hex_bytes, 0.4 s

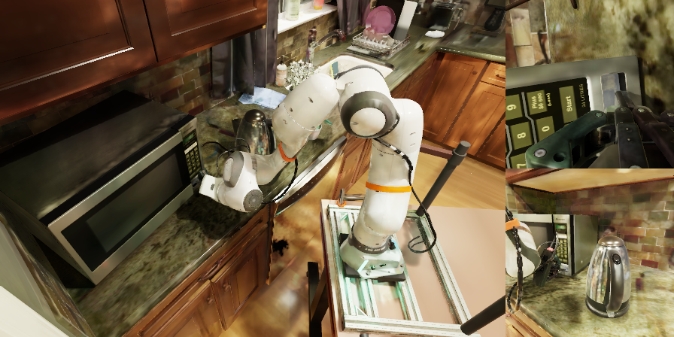R -204 799 769, -60 45 66, 30 89 -34, 0. Camera 843, 0 69 72, 100 0 0

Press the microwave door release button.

8238487827F4802826FF7
